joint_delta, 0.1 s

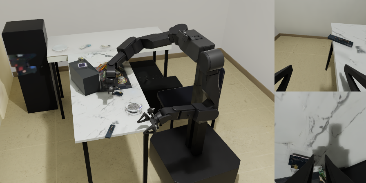R joints -67 31 83 -62 -58 39 68, 529 -202 61, 7 0 -100, 96 -28 7, 21. L joints -3 -4 2 104 6 -1 -32, 449 233 75, 94 0 -35, 1 -100 2, 99. Camera 905 1429 1213, -28 -78 -56, -94 34 0

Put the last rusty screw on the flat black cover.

R484537515502523561494501 L499498502500503499502500
